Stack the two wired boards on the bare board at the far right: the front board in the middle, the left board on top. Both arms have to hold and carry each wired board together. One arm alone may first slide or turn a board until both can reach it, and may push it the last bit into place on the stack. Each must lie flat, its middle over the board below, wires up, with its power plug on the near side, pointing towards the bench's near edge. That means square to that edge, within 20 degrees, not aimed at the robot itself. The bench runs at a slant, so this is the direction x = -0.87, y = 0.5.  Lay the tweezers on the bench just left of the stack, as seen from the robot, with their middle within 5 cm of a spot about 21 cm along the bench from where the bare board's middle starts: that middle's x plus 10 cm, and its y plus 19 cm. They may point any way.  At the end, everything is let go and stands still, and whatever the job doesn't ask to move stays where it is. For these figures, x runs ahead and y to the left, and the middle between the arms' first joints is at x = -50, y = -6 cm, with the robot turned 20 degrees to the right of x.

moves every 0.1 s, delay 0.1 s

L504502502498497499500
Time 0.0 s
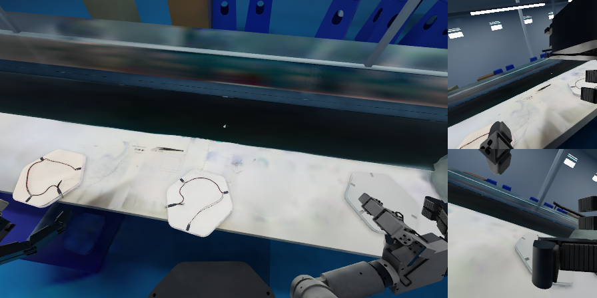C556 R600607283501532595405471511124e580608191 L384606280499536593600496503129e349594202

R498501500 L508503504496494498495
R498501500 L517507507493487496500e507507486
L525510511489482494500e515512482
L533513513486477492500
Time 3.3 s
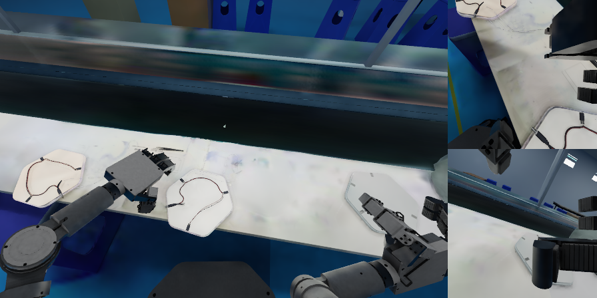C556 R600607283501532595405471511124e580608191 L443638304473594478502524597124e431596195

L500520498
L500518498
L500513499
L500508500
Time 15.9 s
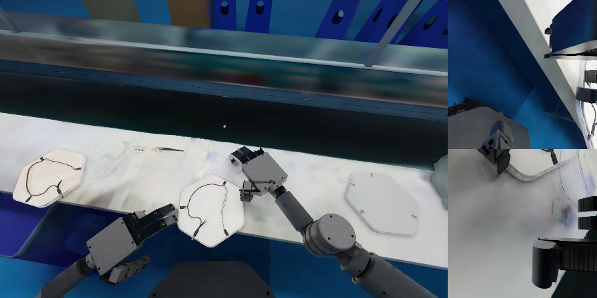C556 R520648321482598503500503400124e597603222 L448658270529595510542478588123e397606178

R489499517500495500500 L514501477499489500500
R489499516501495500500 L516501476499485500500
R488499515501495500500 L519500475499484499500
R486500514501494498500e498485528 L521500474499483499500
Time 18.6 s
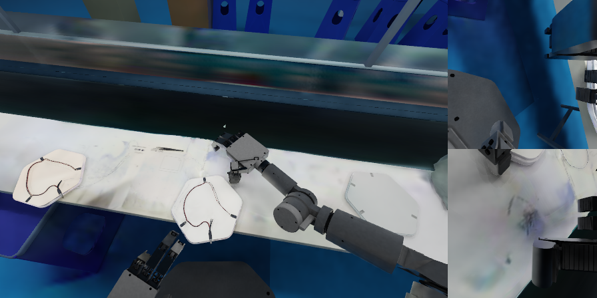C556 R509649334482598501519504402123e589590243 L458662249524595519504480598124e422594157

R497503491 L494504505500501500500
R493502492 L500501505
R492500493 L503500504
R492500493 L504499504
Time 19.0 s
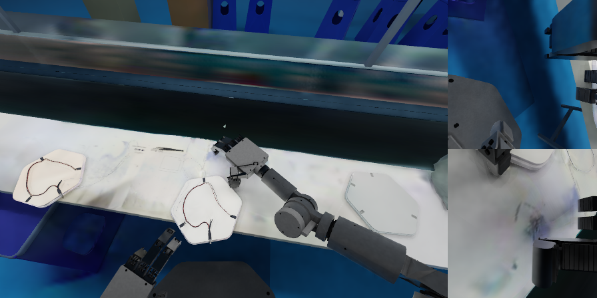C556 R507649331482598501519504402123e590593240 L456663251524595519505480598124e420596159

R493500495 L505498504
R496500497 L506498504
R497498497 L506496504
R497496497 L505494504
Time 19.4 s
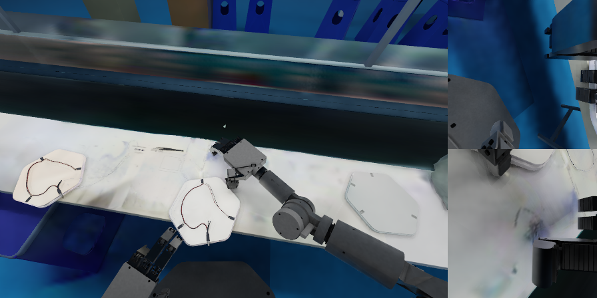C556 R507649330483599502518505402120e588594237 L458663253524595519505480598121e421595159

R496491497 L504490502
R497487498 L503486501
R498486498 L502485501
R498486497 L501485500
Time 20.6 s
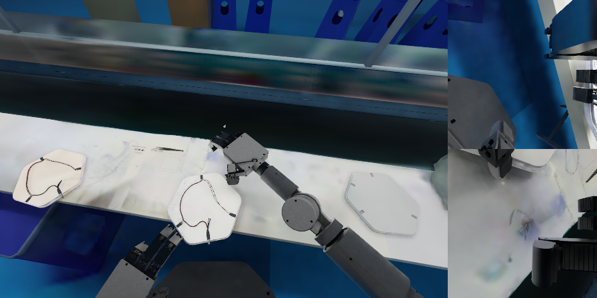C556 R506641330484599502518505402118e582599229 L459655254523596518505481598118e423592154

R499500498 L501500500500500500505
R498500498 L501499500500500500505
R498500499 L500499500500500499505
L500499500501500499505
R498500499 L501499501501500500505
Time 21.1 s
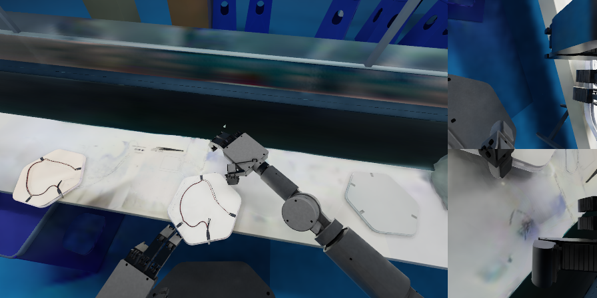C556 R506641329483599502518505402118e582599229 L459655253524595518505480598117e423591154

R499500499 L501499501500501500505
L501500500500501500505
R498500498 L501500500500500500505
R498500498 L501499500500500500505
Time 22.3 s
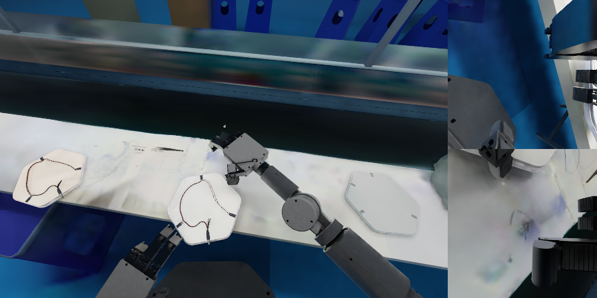C556 R506641329483599502518505402118e582599229 L459655254523596518505481598117e423591154

L501499501501500500505
L501499501501500500505
L501499500500500499505
R499500498 L501499500500500499505
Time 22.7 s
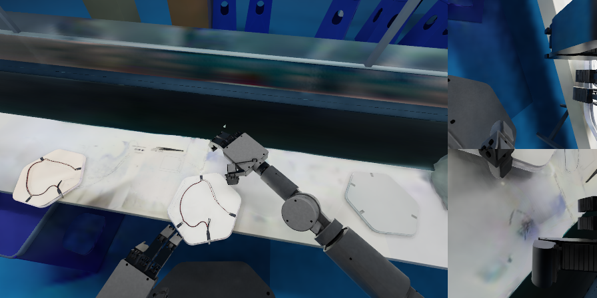C556 R506641330483599502518505402118e582599229 L459655254524596518505480598117e423592154

R499500498 L500499500500500500505
R498500499 L500499500500500500505
R498500499 L501500501500500500505
L501500501500500500505
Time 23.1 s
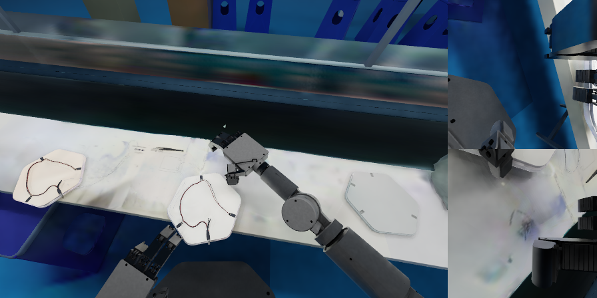C556 R506641329483599502518505402118e582599229 L459655254523596518505480598117e423592154

L501499500500500500505
L501499500500500500505
L500499500500500500505
L500499500500501500505
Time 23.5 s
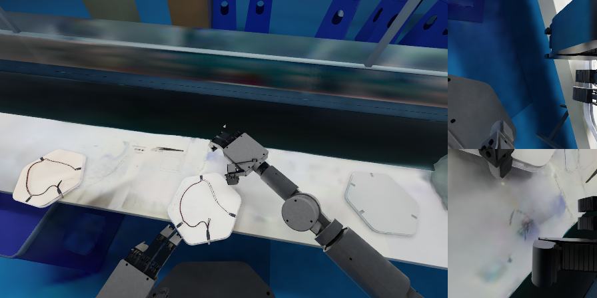C556 R506641329483599502518505402118e582599229 L459654254523596518505481598117e423591154

L501500500500501500505
L501500500500500500505
L501499500500500499505
L501499500500500499505
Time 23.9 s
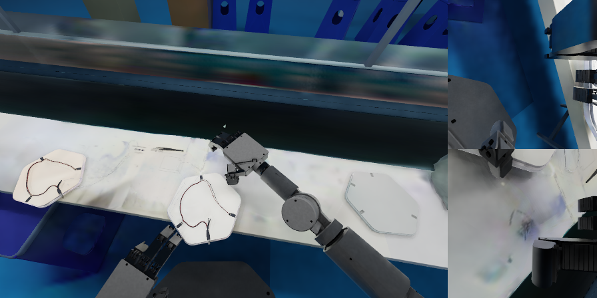C556 R506641329483599502518505402118e582599229 L459655254524596518505481598117e423592154

L501499501501500500505
L501499501501500500505
L501500500500500500505
L500500500500500500505
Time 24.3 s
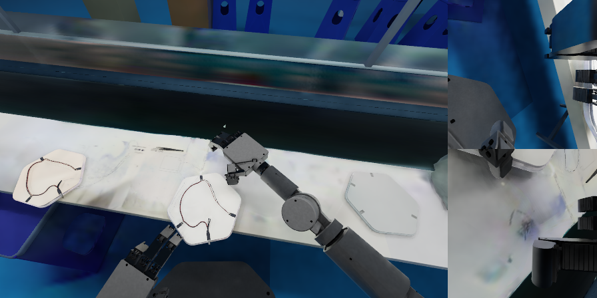C556 R506641329483599502518505402118e582599229 L459655254523596518505480598117e423592154

L500499500500500500505
L501499501500500500505
L501499501500500500505
L501499500500501500505
L500499500500501499505
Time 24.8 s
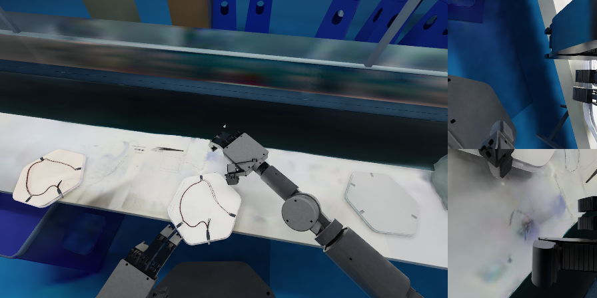C556 R506641329483599502518505402118e582599229 L459655254523596518505481598117e423591154

L500500500500500499505
L501500500500500500505
L501499500500500500505
L501499501500500500505
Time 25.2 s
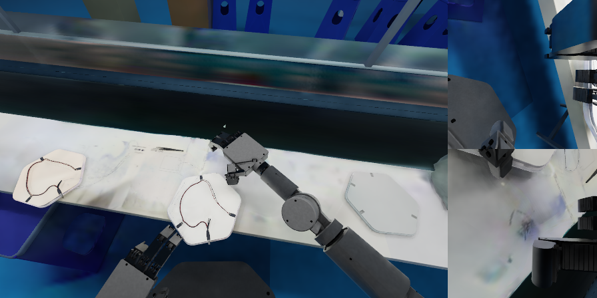C556 R506641329483599502518505402118e582599229 L459655254524596518505481598117e423592154

L501499501500500500505
L500500500501500500505
L500500500501500500505
L501499501500500500505
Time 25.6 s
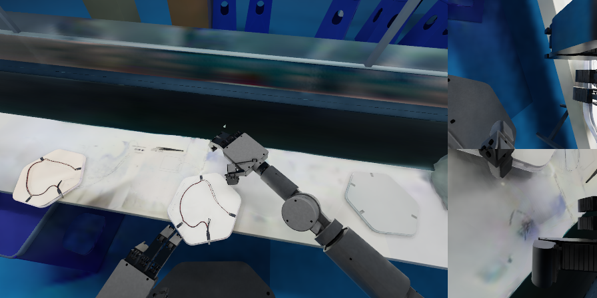C556 R506641329483599502518505402118e582599229 L459655254523596518505480598117e423592154

L501499500500500500505
L501499500500500499505
L501499500500501499505
L500499501500501500505
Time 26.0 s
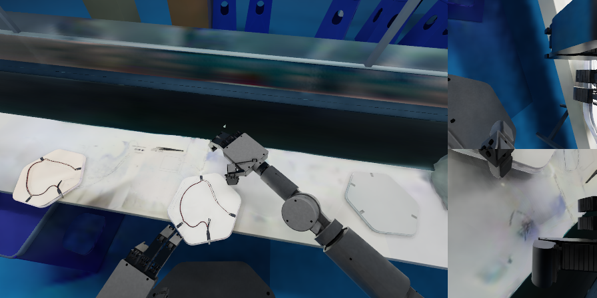C556 R506641329483599502518505402119e582599229 L459655254524595518505480598117e423592154

L500499501500500500505
L501499500500500500505
L501500500500500500505
L501500500500500500505
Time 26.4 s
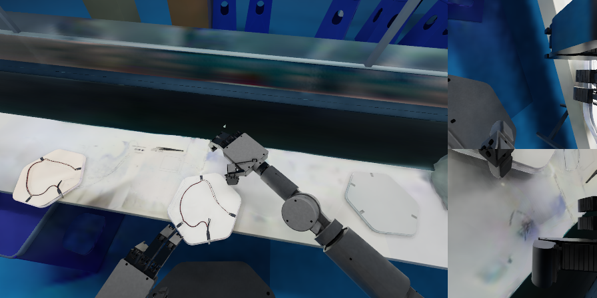C556 R506641329483599502518505402119e582599229 L459655254523596518505481598117e423592154

L501499500500500500505
L501499500500500500505
L500499500501500500505
L500499500501500500505
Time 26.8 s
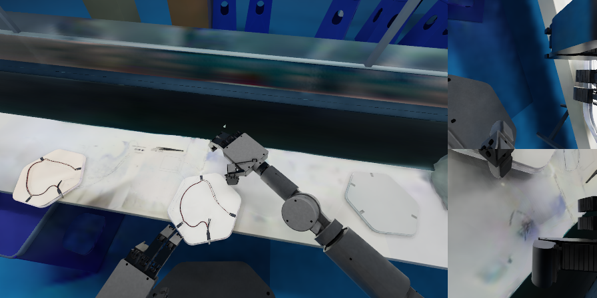C556 R506641329483599502518505402119e582599229 L459654254523596518505480598117e423591154

L501500500500500499505
L501500501500500499505
L500499501500500500505
L500499500500500500505
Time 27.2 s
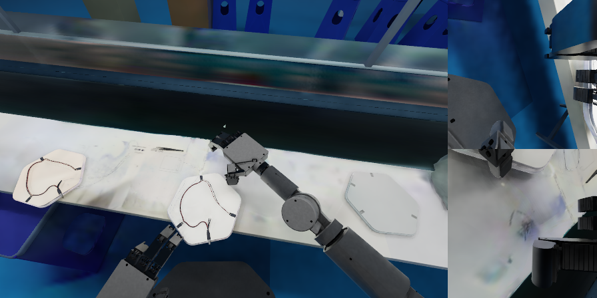C556 R506641329483599502518505402119e582599229 L459655254524595518505480598117e423592154

L501500500500500500505
L501499500500501500505
L501499500500501500505
L500500500500500500505
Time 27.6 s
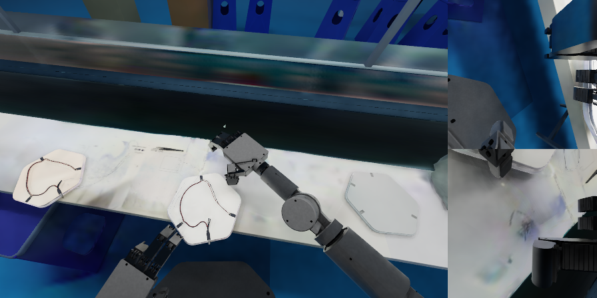C556 R506641329483599502518505402119e582599229 L459654254523596518505480598117e423592154

L500500500500500500505
L501499501500500500505
L501499500500500500505
L501499500500500500505
L501499500500500499505
L501500500501500499505
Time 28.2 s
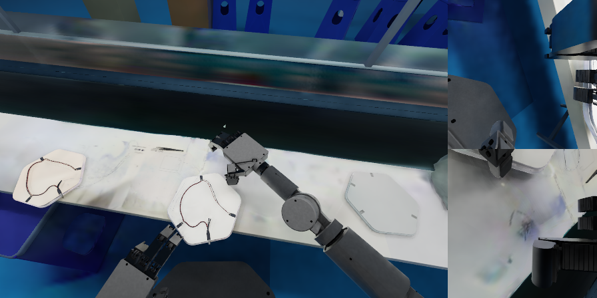C556 R506641329483599502518505402119e582599229 L459654254524596518505481598117e423591154

L500500501501500500505
L500499501500500500505
L501499500500500500505
L501499500500500500505
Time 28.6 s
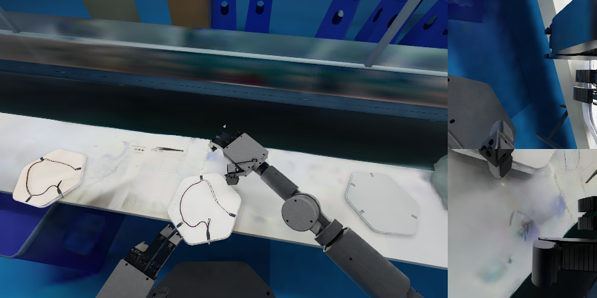C556 R506641329483599502518505402119e582599229 L459654254523595518505480598117e423592154

L501500500500501500505
L501500500500501500505
L500499500500500500505
L500499500500500500505
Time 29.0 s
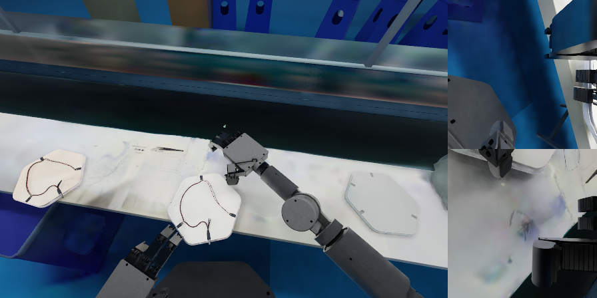C556 R506641329483599502518505402119e582599229 L459655254523596518505480598118e423592154

L501499500500500500505
L501500501500500499505
L501500500500500499505
L500499500500500500505
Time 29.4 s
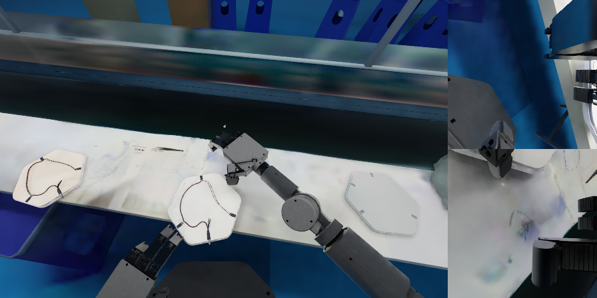C556 R506641329483599502518505402119e582599229 L459655254524595518505480598118e423592154

L500499501500500500505
L501499500500500500505
L501499500500500500505
L501499500500500500505
L501500500501500500505
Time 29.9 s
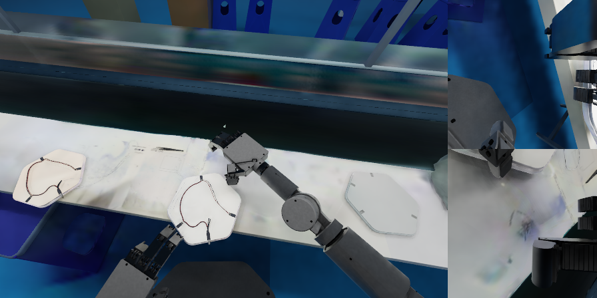C556 R506641329483599502518505402119e582599229 L459654254523596518505481598118e423591154

L500500501501500500505
L500499501500501499505
L501499500500501500505
L501499500500500500505
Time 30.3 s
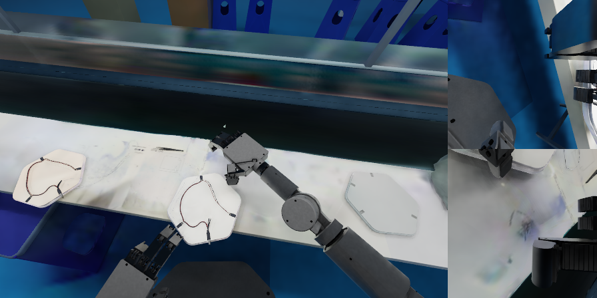C556 R506641329483599502518505402119e582599229 L459655254523596518505480598118e423592154

L501499500500500500505
L500499501500500500505
hold
hold
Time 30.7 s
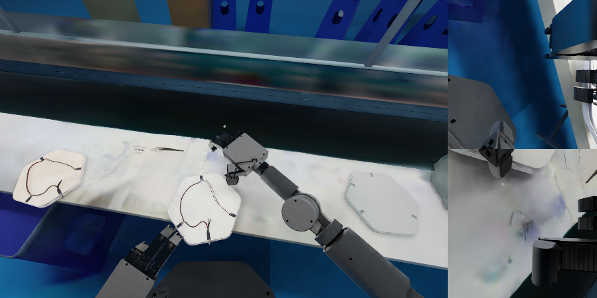C556 R506641329483599502518505402119e582599229 L459654254523596518505480598118e421592154

L501500500500500500505
Le486504497
L501499500500500499505e472508494
L501499500500501499505e466509496
L501499500500500500505e466509499
L500500500500500500505e466509502
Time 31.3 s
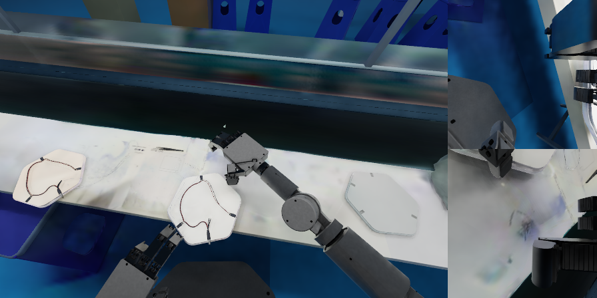C556 R506641329483599502518505402119e582599229 L459655254522596518505480598118e410595153

Le466509506
Le472507507
hold
hold
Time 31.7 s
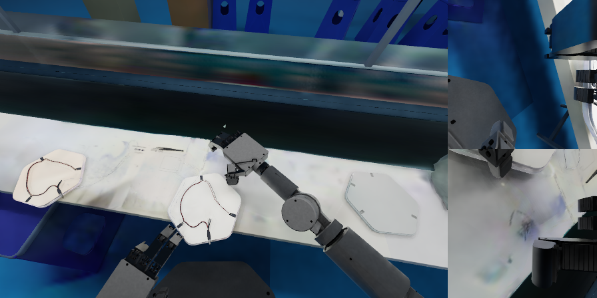C556 R506641329483599502518505402119e582599229 L459655254523596518505480598118e400597154

hold
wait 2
R505500498499501500500 L504498501500501500500
R511500497499502501500 L507497502500503500500
R524501495498505502500 L514494505499506501500
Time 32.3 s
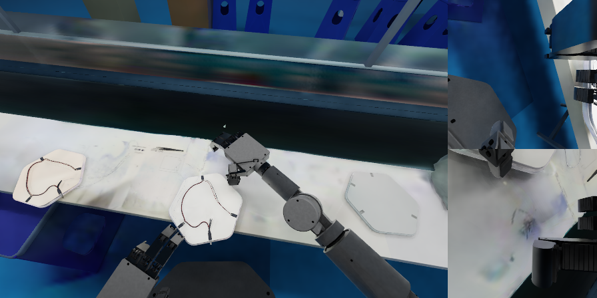C556 R509641329483599502517505401119e581600225 L460654254523596517507481598118e400598154

R536502493498507502500 L520492508499508502500e510501505
R545503490497509503500 L525491510499509503500e514502508
R551502489497510504500 L528491512499510504500
R552503489497510504500 L530489512499510503505
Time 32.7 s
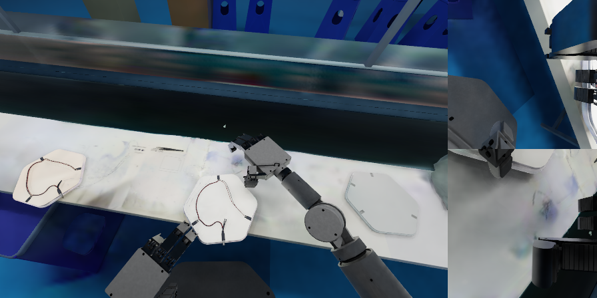C556 R528641327480598502503503400119e583604214 L471651258522597511521484597118e402599158

R551503489497510504500 L531489512499510503505
R549502488498509504500 L531490511499510503505e503507522
R548501487498509504500 L531489511500509504505e504507525
R549503487498509504500 L533489511500509504505
